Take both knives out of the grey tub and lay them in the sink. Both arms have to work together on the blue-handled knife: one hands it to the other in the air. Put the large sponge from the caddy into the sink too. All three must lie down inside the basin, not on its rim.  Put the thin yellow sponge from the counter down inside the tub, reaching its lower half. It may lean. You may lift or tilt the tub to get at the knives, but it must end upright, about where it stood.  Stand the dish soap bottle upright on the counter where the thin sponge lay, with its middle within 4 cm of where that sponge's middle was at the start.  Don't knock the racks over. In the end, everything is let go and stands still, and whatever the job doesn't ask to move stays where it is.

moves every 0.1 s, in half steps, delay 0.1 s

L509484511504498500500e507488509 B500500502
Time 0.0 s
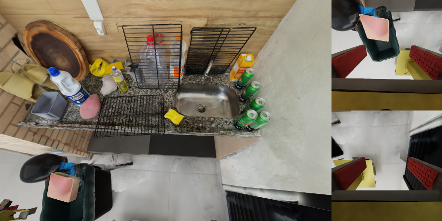C562 R548714197501600497600499491084e555684154 L334686221502600503600499493085e302658189 E500526

R502496500 L535442535512496501500e527454530
R502496500 L561390559524492500500e546412548
L576352568532490501500e559384551
L575340558534490501500e562370543
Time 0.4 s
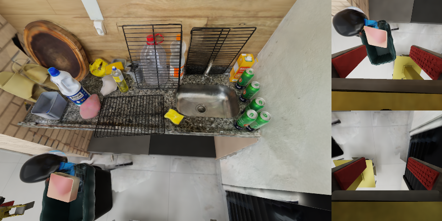C562 R548714198501600497600499492084e555684154 L341670230500599516600500500084e307647195 E500526

L566356541532492501500e553384528
L544404520520494502500e535422513
L520462504508500501500e516468505
L508494499
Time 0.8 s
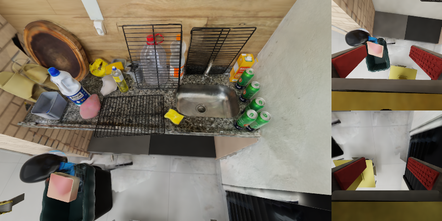C562 R548714198501600497600499491084e555684154 L352645237498594535600500507084e316627200 E500526

L504502498
L504502498
L504502498
L504502498
hold
Le476484496
Le451466492
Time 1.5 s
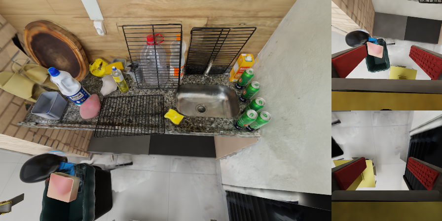C562 R548714198501600497600499491084e555684154 L353645237498594535600500505084e316625200 E500526

L494498501e445458489
Le443452487
Le438444483
L500506496e434440480
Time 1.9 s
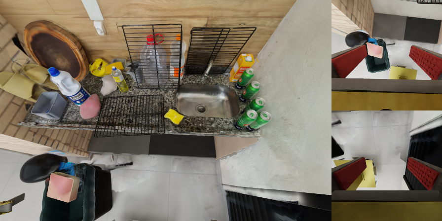C562 R548713198500600498600499491084e556681152 L353643238498593536600500505084e307618198 E500526

R500506500 L500512496e434438478
R500508500 L497514494e436436476
R500510498 L497516494e440436475
R500512498 L499518494e444434475
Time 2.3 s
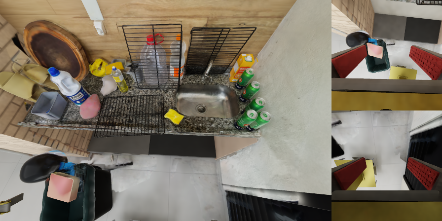C562 R548712198500600498600499491084e557676148 L353642238498593536600500505084e298608195 E500526

R502514500 L497520494e446432475
R502516500 L497520494e450432476
R500516498 L497520494e456434478
R500516498 L499522494e462434479
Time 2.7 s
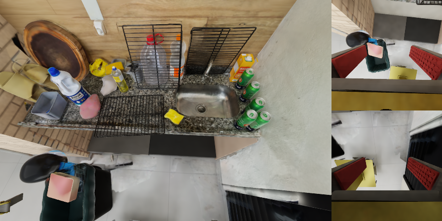C562 R548711198500600497600499491084e558669142 L353642238498593536600500505084e291596192 E500526

R502518500 L500522496e464436479
R502518498 L498522496e468436481
R500518498 L497522494e475446484
R500518500 L499522494
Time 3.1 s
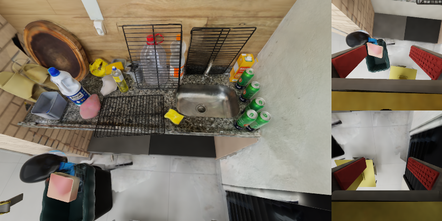C562 R548711197500600497600499491084e558663138 L353642238498594535600500505084e286585190 E500526

R502520500 L502522498
R500522500 L502522498
R500516500 L500518498
R500510500 L500512498
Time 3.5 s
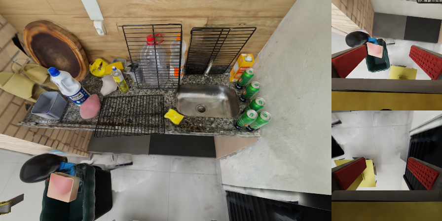C562 R548712197500600497600499491084e559661136 L353643237498594535600500505084e285582189 E500526

R500508500 L502506500
R500504500
hold
hold
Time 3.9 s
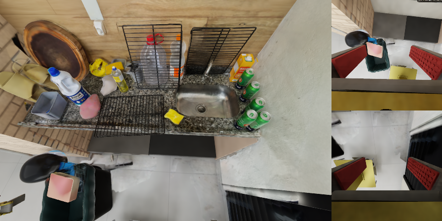C562 R548713197500600497600499491084e559661135 L353644237498594535600500505084e285582188 E500526

R496498504e500498502
R487494511500504502500e497494510
R472488521501506506500e494490521
R457480532503508508500e491486531
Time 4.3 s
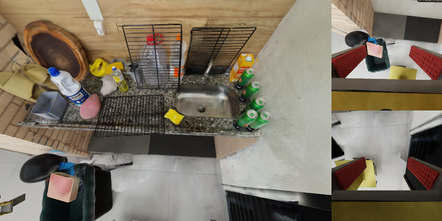C562 R546713198500600497599500489084e558661137 L353644237498594535600500505084e284582188 E500526

R443472541503512508500e490478541
R434464546501514510500e486472551
R424456549499514510500e483466558
R416446552499516512500e479458562
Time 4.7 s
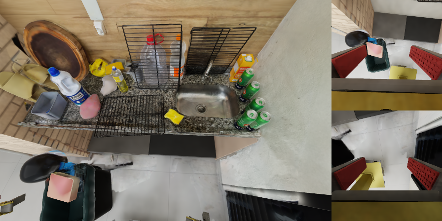C562 R534707207493600498598507479084e556656146 L353644237498594535600500505084e284582188 E500526

R410438552499518512500e480452564
R408432550499520510500e478444566
R406424546497522508500e476438566
R405416541495522508500e472430567
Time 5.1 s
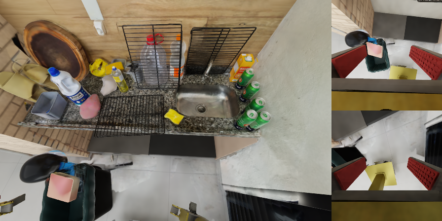C562 R514694217484599498592514464084e551646159 L353644237498594535600500505084e284582188 E500526

R408412532495522507500e472424565
R412410526494524505500e473418559
R415408520492526503500e471412555
R421408513492526501500e468408549
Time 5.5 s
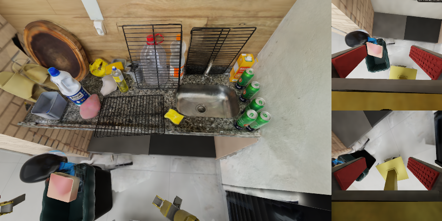C562 R495676223480598496583515446084e546630172 L353644237498594535600500505084e284582188 E500526

R428408506492526499500e468406543
R434410500492526497500e469406535
R439414495493528495500e468408529
R447420493493528495500e470412521
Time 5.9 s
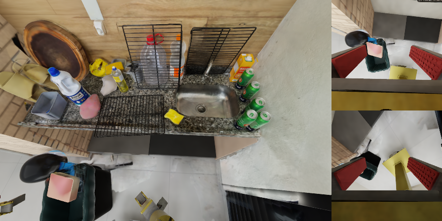C562 R480657224480598494569510428084e539611181 L353644237498594535600500505084e284582188 E500526

R455426490493526495500e473416514
R461432487495526494500e475422508
R465438487497524494500e476428504
R471448489497522494500e478436502
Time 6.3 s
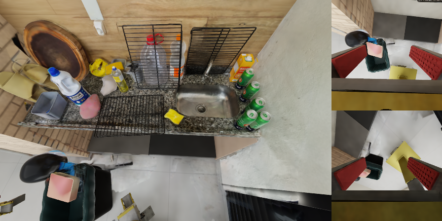C562 R470643222483598493553503415084e533594184 L353644237498594535600500505084e284582188 E500526

R477456490497518494500e480446500
R481464490498514496500e484458497
R487474493498512498500e490470499
R494486497500506498500e496482498
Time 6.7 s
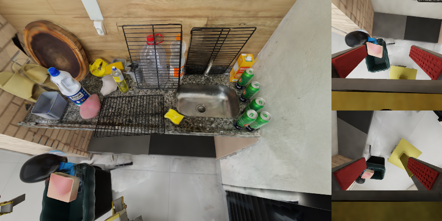C562 R466634219485599493541500409084e530584184 L353644237498594535600500505084e284582188 E500526

R498494498e498492500
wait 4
B505500501
B510500503
B515499504
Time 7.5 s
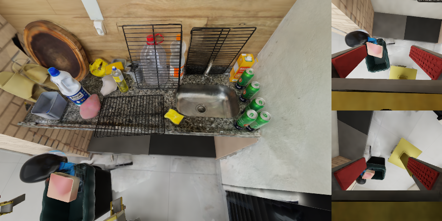C562 R465633219486599493540500408084e529582185 L353644237498594535600500505084e284582189 E500526

B518499505
B519499505
B519499505
B519498505
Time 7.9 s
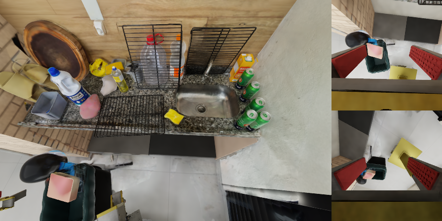C562 R465633224486599493540500409084e529582189 L352644241498594535600500506084e284582192 E500526

B519498505
B519498505
B519498505
B519498505
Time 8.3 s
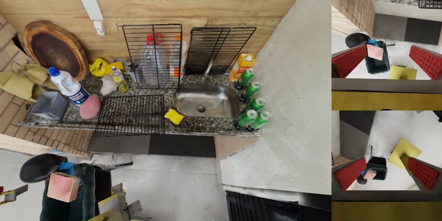C562 R464633229486599493541500409084e529582195 L352644245498594535600500507084e284582195 E500526

B519498505
B519498505
B519498505
B519498505
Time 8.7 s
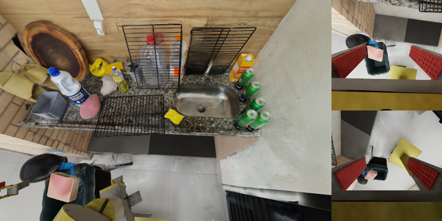C562 R464633234486599493542500409084e529582201 L351644249497594535600500507084e284582198 E500526

B519498506
B519498506
B519498505
B519499505
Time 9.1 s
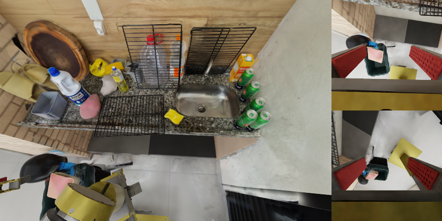C562 R463633240486599493543500410084e528582207 L350644253497594535600500509084e284582202 E500526

B519499505
B519499505
B519498506
B519498506
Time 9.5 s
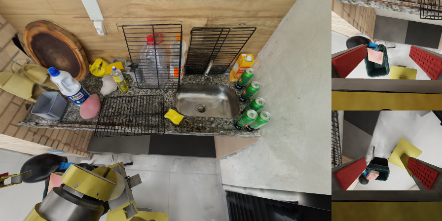C562 R463633245486599493544500410084e528582212 L350644257497594535600500509084e283582205 E500526

B519498506
B519498505
B519498505
B519498505
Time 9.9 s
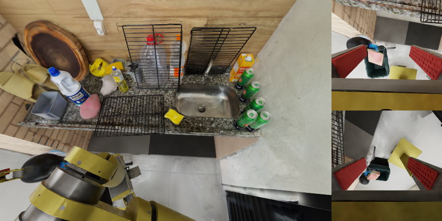C562 R462633250486599493545500411084e528582218 L349644261496594535599500511084e283582209 E500526

B519499505
B519499505
B519499505
B519499505
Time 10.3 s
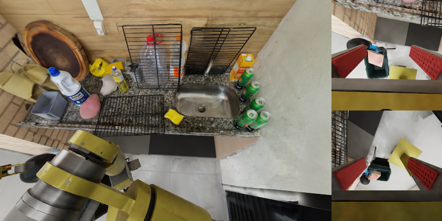C562 R461633255486599492546500411084e527582224 L348644265496594535599500511084e283582212 E500526

B519499506
B519499506
B519499506
B519499505
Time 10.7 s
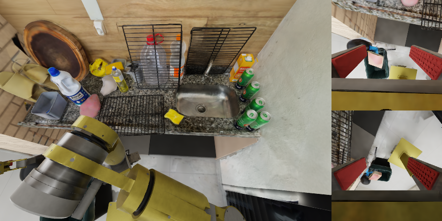C562 R461633260486599492547500412084e527582230 L347644269496594535599500512084e283582215 E500526

B519499505
B519499505
B519499505
B519499505
